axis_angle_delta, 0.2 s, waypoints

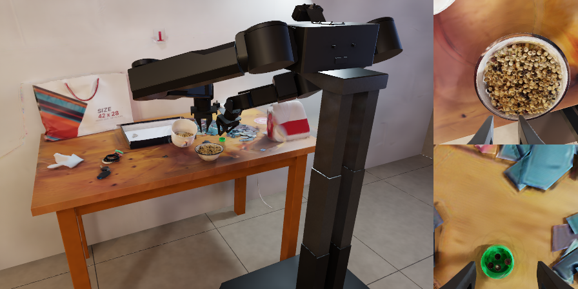R 521 75 42, 38 14 -92, 35 -94 0, 46. L 386 228 126, 7 -2 -100, -33 -94 0, 18. Camera -758 692 598, 83 -38 -40, -41 -91 0

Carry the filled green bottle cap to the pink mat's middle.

right position: -0.5 0.5 -0.6; rotation: 0.76 0.57 0.33 0.3; gripper: 4.8
left position: -0.1 0.1 -0.1; rotation: -0.88 0.37 -0.31 0.1; gripper: 2.0
